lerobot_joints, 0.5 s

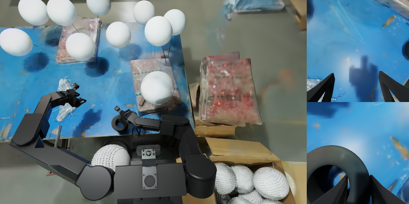R joints -49 -1 81 -83 -48 -28 59, 414 182 95, 34 43 -84, 78 -62 -1, 34. L joints 92 -63 -114 60 83 -46 -27, 516 440 224, 42 -41 -81, -69 -72 0, 67. Camera -24 -21 1209, 44 -1 -90, -4 -100 -1
{"right_j1.pos": -49.1, "right_j2.pos": -1.1, "right_j3.pos": 81.4, "right_j4.pos": -82.5, "right_j5.pos": -47.7, "right_j6.pos": -28.3, "right_j7.pos": 59.0, "right_grip.pos": 34, "left_j1.pos": 92.3, "left_j2.pos": -63.3, "left_j3.pos": -113.9, "left_j4.pos": 60.4, "left_j5.pos": 82.6, "left_j6.pos": -46.0, "left_j7.pos": -27.5, "left_grip.pos": 67}

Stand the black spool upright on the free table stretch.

{"right_j1.pos": -54.3, "right_j2.pos": -9.2, "right_j3.pos": 79.4, "right_j4.pos": -63.5, "right_j5.pos": -52.2, "right_j6.pos": -15.3, "right_j7.pos": 53.2, "right_grip.pos": 0, "left_j1.pos": 92.3, "left_j2.pos": -63.3, "left_j3.pos": -113.9, "left_j4.pos": 60.4, "left_j5.pos": 82.6, "left_j6.pos": -46.0, "left_j7.pos": -27.5, "left_grip.pos": 68}
